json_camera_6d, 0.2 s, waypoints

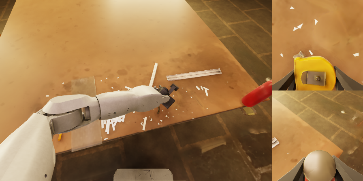R 742 -55 682, 45 -31 84, 84 46 -28, 40. L 191 67 859, 31 22 92, 68 62 -38, 54. Base. Head 0 58. Camera 810, 0 -52 -85
{"right": {"position": [0.742, -0.055, 0.682], "rotation": [0.302, -0.833, -0.463, 0.842, 0.461, -0.280], "gripper": 0.040}, "left": {"position": [0.191, 0.067, 0.859], "rotation": [0.659, -0.751, -0.043, 0.683, 0.622, -0.384], "gripper": 0.054}, "base": [0.000, 0.000, 0.000], "head": [0.000, 1.006]}

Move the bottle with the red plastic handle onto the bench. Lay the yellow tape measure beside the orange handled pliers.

{"right": {"position": [0.734, -0.052, 0.678], "rotation": [0.307, -0.847, -0.434, 0.848, 0.450, -0.279], "gripper": 0.000}, "left": {"position": [0.174, 0.058, 0.840], "rotation": [0.653, -0.756, -0.047, 0.687, 0.618, -0.382], "gripper": 0.013}, "base": [0.000, 0.000, 0.001], "head": [0.000, 1.006]}
